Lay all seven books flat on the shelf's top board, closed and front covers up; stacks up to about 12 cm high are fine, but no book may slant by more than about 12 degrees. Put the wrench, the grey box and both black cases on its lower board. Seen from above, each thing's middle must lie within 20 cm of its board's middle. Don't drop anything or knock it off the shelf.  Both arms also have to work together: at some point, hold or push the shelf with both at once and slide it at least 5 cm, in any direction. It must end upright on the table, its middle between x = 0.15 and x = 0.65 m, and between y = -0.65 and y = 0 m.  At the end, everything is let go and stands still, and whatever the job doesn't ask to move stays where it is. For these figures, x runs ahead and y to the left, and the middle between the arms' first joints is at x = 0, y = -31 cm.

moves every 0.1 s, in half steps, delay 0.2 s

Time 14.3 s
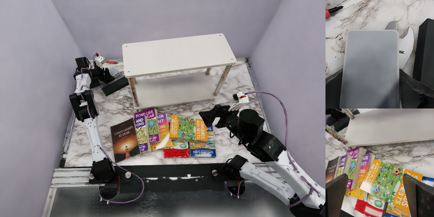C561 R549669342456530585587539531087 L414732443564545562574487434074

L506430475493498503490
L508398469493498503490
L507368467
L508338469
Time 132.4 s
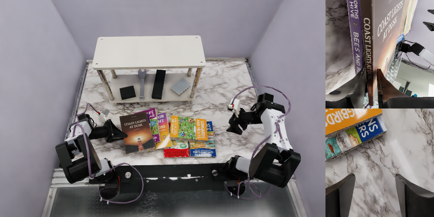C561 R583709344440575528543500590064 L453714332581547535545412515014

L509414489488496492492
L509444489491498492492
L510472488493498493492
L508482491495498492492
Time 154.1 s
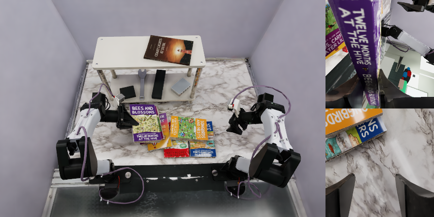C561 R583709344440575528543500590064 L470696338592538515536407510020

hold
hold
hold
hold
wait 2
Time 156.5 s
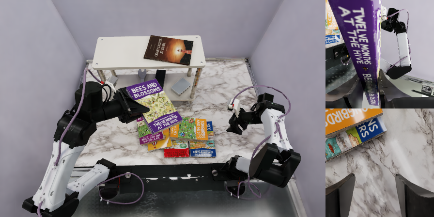C561 R583709344440575528543500590064 L486638329578537551537408510019

L504402635527432479490
L501398610533444478490
L491402592535450479490
L491404596535448479490
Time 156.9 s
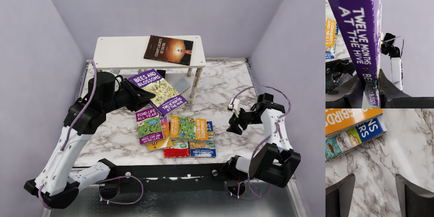C561 R583709344440575528543500590064 L491637342566540563535409522019

L501400610536446478490
L513396629537442476490
L505404612534448477490
L488406590534452477490
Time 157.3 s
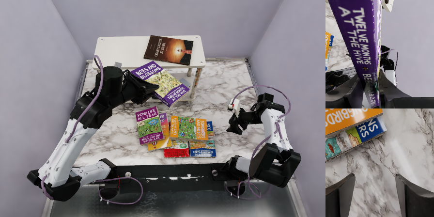C561 R583709344440575528543500590064 L494635350559539571532408523019

L488400590536448473490
L497392602539444473490
L510392622540438471490
L501402607536446473490
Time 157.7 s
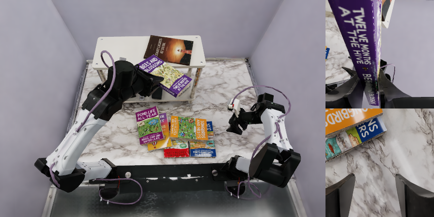C561 R583709344440575528543500590064 L497635358552538577530408525019

L484408585533450474490
L478404583534448472490
L485396597539442468490
L500400616542436467490
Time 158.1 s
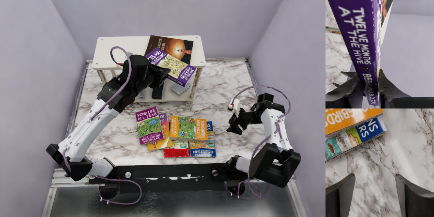C561 R583709344440575528543500590064 L503636369543537582527408527019

L502418624538432467490
L494430624535430468490
L479426603534436469490
L466440594529440473490
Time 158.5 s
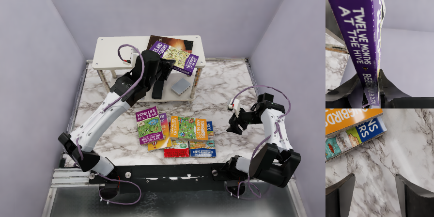C561 R583709344440575528543500590064 L509636380533531589520405526020

L460450581522446476490
L458452570520450480490
L459462561515456484490
L455472556511460486490
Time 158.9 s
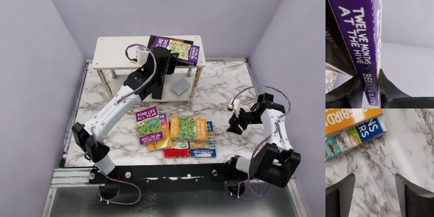C561 R583709344440575528543500590064 L513637390524528593513404526020

L452478553509462489490
L449482550508464491490
L448484545509464494490
L448488540508466495490
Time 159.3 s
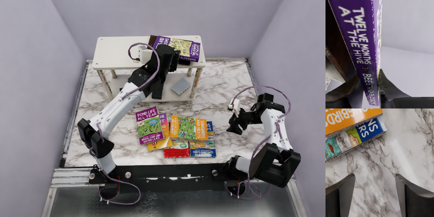C561 R583709344440575528543500590064 L514637394521529593509404527020

L449494539506466499490
L451498540504468500490
L450504542503468499490
L450508542502468501490
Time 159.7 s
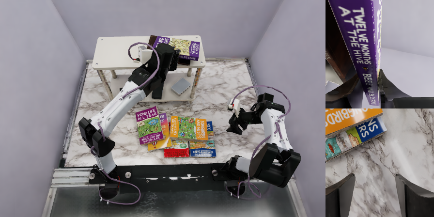C561 R583709344440575528543500590064 L514638395521530593506405529020

L451508540503468502490
L449508539502468504490
L450510537505468503490
L450508537505468503490
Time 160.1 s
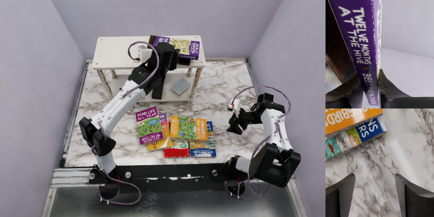C561 R583709344440575528543500590064 L514638395521531593505405530020

L450510537505468503490
L450510537505468503490
L451510535504468505490
L455510533504470505490
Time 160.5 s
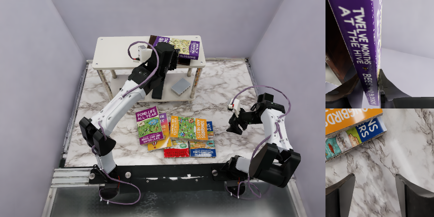C561 R583709344440575528543500590064 L514638396521531593505405530020

L459508526504472505490
L464508520501476506490
L468506513501480506490
L473506509501484506490
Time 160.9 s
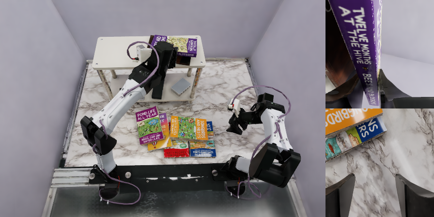C561 R583709344440575528543500590064 L512638399516529594503404529020

L478506505500486504490
L485504502500490504490
L492504497500496504490
L498504496
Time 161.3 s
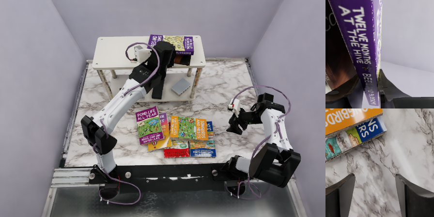C561 R583709344440575528543500590064 L508638401509528595501404528019

L503504495
L503504495
L503504495
L503504495
L503504495
L503502495
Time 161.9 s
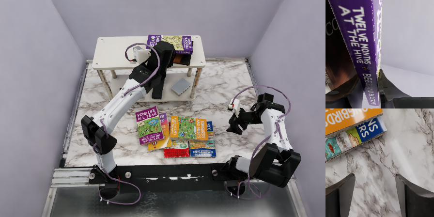C561 R583709344440575528543500590064 L507638401507528596501404528019

L503502495
L503502495
L503502495
L504504498491502504509
L503506502485502505500
L502506504479502503515
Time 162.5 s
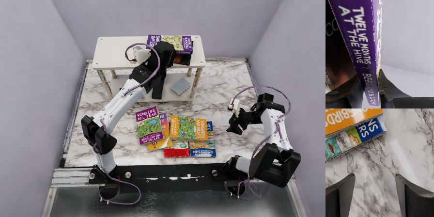C561 R583709344440575528543500590064 L507638401507528596501404528019

L505508510476502501514
L506508509476502497528
L511486509483504486518
L510484488486504484514
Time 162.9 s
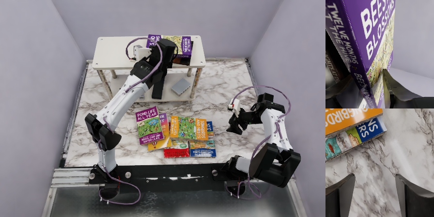C561 R583709344440575528543500590064 L506642401503539592509408539035

L509496470488504485500
L508496453492504486500
L510496440494504487500
L505488418502506489500
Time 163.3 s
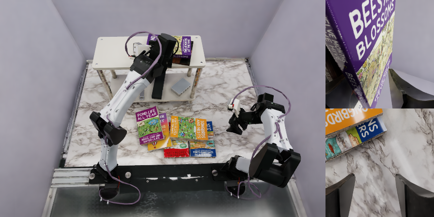C561 R583709344440575528543500590064 L506641402502543590507410543051

L509482404509506489500
L503482398515510491500
L498476399518514490500
L480472428517522487509
